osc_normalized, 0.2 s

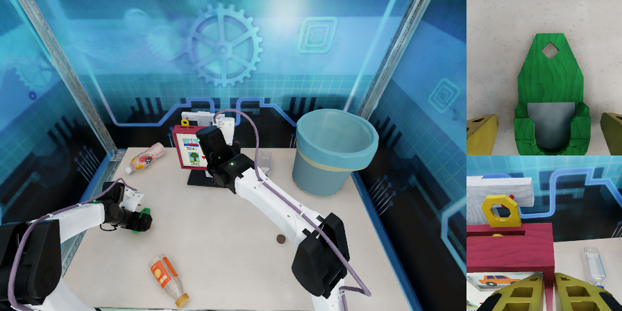R 498 -21 312, 93 -6 -37, -6 -100 0, 7. L 357 326 25, 35 -5 -94, -17 -98 -1, 80. Camera -42 -63 807, 69 3 -72, 2 -100 -1

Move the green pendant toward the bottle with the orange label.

[0.003, 0.003, -0.002, 0.000, 0.000, 0.000, 1.00, 0.000, 0.003, 0.001, 0.001, -0.003, 0.000, -0.72]
